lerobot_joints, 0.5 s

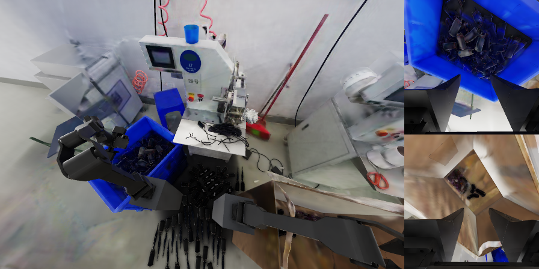R joints -94 123 121 -86 0 39, -28 -644 139, 0 -3 -100, -73 68 -2, 48. L joints 53 92 56 -42 0 140, 188 482 40, 13 16 -98, -99 -4 -14, 57. Camera -23 -58 664, 53 11 -84, 20 -98 0
{"right_j1.pos": -94.3, "right_j2.pos": 122.7, "right_j3.pos": 120.8, "right_j4.pos": -86.4, "right_j5.pos": -0.5, "right_j6.pos": 38.8, "right_grip.pos": 56, "left_j1.pos": 53.4, "left_j2.pos": 92.0, "left_j3.pos": 56.4, "left_j4.pos": -42.3, "left_j5.pos": 0.4, "left_j6.pos": 140.4, "left_grip.pos": 66}

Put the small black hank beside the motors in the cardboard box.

{"done": true}
